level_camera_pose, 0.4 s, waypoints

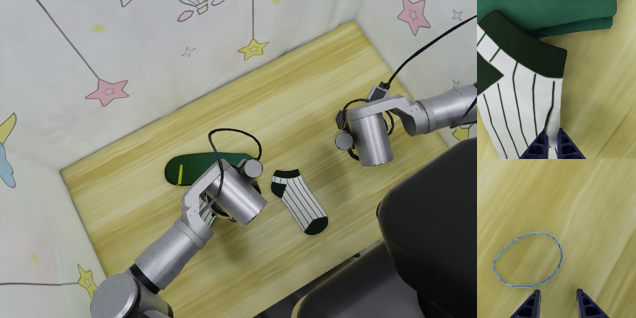R 326 946 349, 24 86 44, 88 0 -48, 28. L -46 946 129, -9 99 7, 80 11 -59, 9. Camera 1002, 0 97 26, 100 0 0
R582737337524586544588500452028 L488737282491599507580511441009

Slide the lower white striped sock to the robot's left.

L489738277495600501597505475000
